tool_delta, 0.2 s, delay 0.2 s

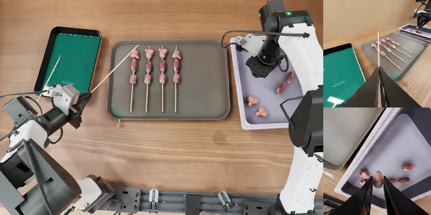R 268 793 362, 0 100 -4, 73 3 68, 22. L -253 763 280, 60 37 71, 77 -2 -64, 3. Camera 880, -4 95 30, 100 4 0

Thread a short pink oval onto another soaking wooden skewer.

R513423480497503390489 L507622546459503516497
